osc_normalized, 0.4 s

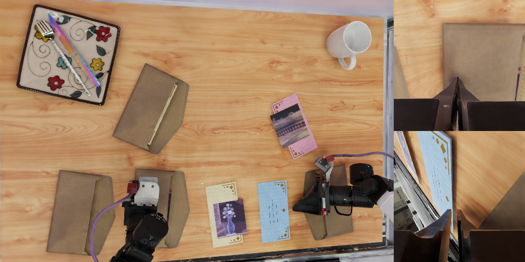R 211 -254 19, -5 81 -59, 8 -58 -81, 10. L 253 198 28, 59 -5 -80, -7 -100 0, 0. Camera 448 204 857, -2 -18 -98, 1 -98 18

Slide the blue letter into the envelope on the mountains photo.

[-0.001, 0.000, 0.001, -0.006, 0.007, 0.002, 0.79, 0.000, 0.000, 0.000, 0.000, 0.000, 0.000, 1.00]
